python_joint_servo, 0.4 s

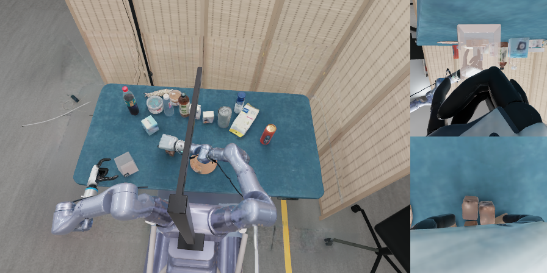R joints 92 -114 17 -45 -92 17 -11, 395 192 54, 0 1 -100, 18 98 0, 65, tips -14 87 125, -24 141 140, -27 79 87, -39 82 70, -56 79 65. L joints 11 -84 -7 -61 95 73 -73, 232 458 96, 59 -79 -17, 81 59 1, 96, tips 14 76 133, 26 159 138, 30 80 88, 41 82 68, 57 79 64. Camera -170 -46 1295, 47 3 -88, 10 -100 2
right.servo_j([1.602, -1.997, 0.298, -0.778, -1.604, 0.292, -0.200])
right.gripper.move(0.065)
right.move_thumb(-0.014, 0.087, 0.125)
right.move_index(-0.024, 0.141, 0.140)
right.move_middle(-0.027, 0.079, 0.087)
right.move_ring(-0.039, 0.082, 0.070)
right.move_little(-0.056, 0.079, 0.065)
left.servo_j([0.190, -1.464, -0.124, -1.057, 1.660, 1.274, -1.270])
left.gripper.move(0.096)
left.move_thumb(0.014, 0.076, 0.133)
left.move_index(0.026, 0.159, 0.138)
left.move_middle(0.030, 0.080, 0.088)
left.move_ring(0.041, 0.082, 0.068)
left.move_little(0.057, 0.079, 0.064)

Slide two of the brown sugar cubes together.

right.servo_j([1.624, -2.104, 0.211, -0.605, -1.686, 0.362, -0.038])
right.gripper.move(0.066)
left.gripper.move(0.101)
